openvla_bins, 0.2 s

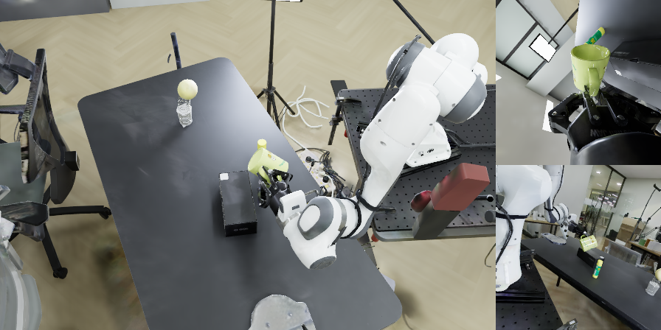R 47 24 1255, -39 -63 67, -60 73 33, 18. Camera 1206, 0 -61 -79

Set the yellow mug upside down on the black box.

111 133 128 116 91 161 0
